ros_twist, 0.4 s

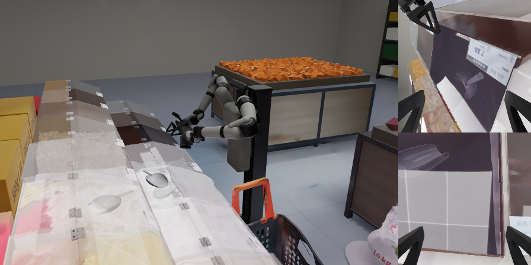R 383 -330 -34, 91 10 -40, 9 -99 -5, 90. L 392 -35 26, 14 -86 -49, 17 51 -84, 87. Base. Camera 962 1830 778, -32 -88 -34, -94 34 0

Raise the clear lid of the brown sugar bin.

right_twist: {linear: {x: -0.010, y: 0.018, z: -0.012}, angular: {x: 0.01, y: 0.05, z: 0.03}}
right_gripper: {position: 0.090}
left_twist: {linear: {x: 0.000, y: 0.000, z: 0.000}, angular: {x: 0.00, y: 0.00, z: 0.00}}
left_gripper: {position: 0.088}
cmd_vel: {linear: {x: 0.000, y: 0.000}, angular: {z: 0.000}}
